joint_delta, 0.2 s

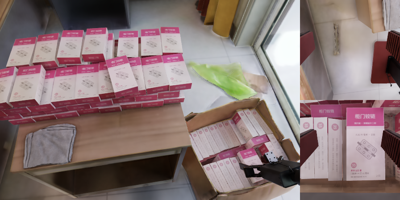R joints -100 86 100 -82 32 44 -16, 472 -360 265, 42 15 -90, 32 -95 0, 81. L joints 52 72 -96 -114 -47 141 -49, 372 464 682, 1 -1 -100, 0 -100 1, 86. Camera 221 -10 1075, 54 5 -84, 6 -100 -3

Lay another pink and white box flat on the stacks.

R505493499524515482485499
